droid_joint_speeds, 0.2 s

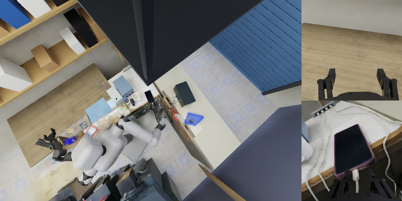R joints -72 3 31 -75 86 -33 51, -81 -560 1, 77 -60 -24, -64 -68 -37, 30. L joints -11 8 -3 -116 -8 51 -9, 573 237 256, 96 -13 -25, -13 -99 2, 72. Camera -209 -324 1353, 13 -19 -97, -84 -54 -1

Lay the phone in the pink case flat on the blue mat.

[0.12, 0.08, 0.07, 0.28, 0.88, 1.18, 0.67, 0.50, 0.00, 0.00, 0.00, 0.00, 0.00, 0.00, 0.00, 0.00]
